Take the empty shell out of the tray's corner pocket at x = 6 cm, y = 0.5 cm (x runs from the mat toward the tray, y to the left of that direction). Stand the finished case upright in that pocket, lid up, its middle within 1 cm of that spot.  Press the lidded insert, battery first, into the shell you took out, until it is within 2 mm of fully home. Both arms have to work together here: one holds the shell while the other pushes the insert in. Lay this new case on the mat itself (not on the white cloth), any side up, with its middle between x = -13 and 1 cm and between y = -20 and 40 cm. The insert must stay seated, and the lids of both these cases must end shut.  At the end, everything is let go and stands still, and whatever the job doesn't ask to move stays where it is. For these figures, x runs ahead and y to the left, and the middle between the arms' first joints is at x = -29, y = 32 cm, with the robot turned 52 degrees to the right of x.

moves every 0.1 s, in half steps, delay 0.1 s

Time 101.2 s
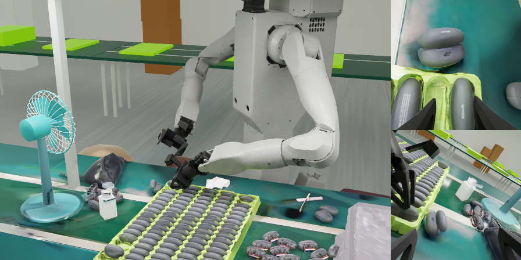C520 R470689703467507406416452525087e508636850 L478713670441565548534466588035e606649601

L503504503501500498488
L504504501500500500488
L501506496498498499488
L501506496498498499488
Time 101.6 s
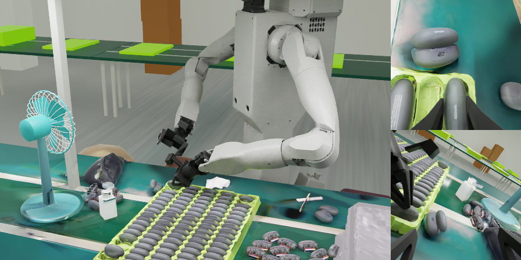C520 R470689703467507406416452525087e508636850 L478712671442565549534465587023e606649601

L501506496498498499494
L501506496498500499494
L501506496498500499494
L499504496498498499504
